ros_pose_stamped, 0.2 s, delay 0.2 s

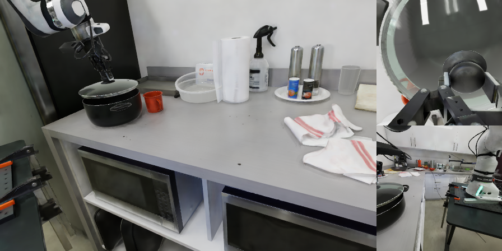R 541 305 189, 20 4 -98, -20 98 0, 46. Camera 265 -673 385, 50 75 -43, 80 -59 -10
pose: {position: {x: 0.5412, y: 0.3054, z: 0.1885}, orientation: {x: -0.099, y: 0.990, z: 0.008, w: 0.102}}
gripper: {position: 0.0457}

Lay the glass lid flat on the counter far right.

pose: {position: {x: 0.5730, y: 0.2208, z: 0.2086}, orientation: {x: -0.071, y: 0.992, z: 0.007, w: 0.105}}
gripper: {position: 0.0059}
